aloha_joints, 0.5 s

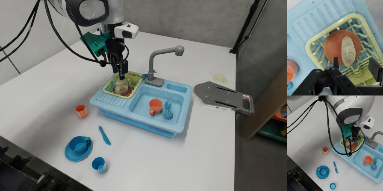R joints 25 44 -34 -104 34 136 5, 635 -73 165, -2 1 -100, 52 86 0, 56. Camera 205 -375 545, 65 28 -70, 39 -92 0
[0.438, 0.776, -0.599, -1.813, 0.588, 2.371, 0.093, 0.63]

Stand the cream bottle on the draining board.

[0.371, 0.873, -0.513, -1.782, 0.618, 2.472, 0.075, 0.63]
